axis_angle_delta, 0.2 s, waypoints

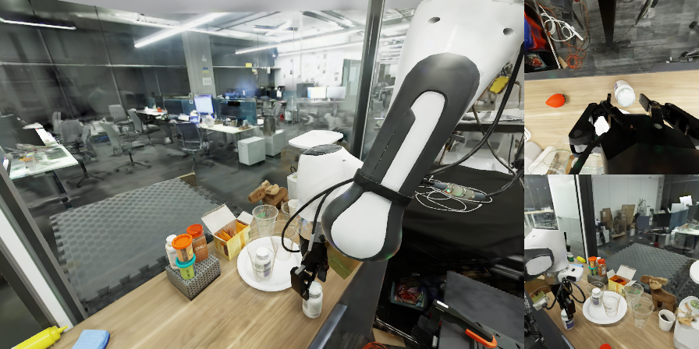R 442 47 82, -1 0 -100, 7 100 0, 61. Camera 267 383 541, 64 -66 -40, -73 -68 -5

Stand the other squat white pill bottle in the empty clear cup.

position: -0.1 0.1 -0.1; rotation: -0.39 -0.51 -0.77 0.6; gripper: 5.7
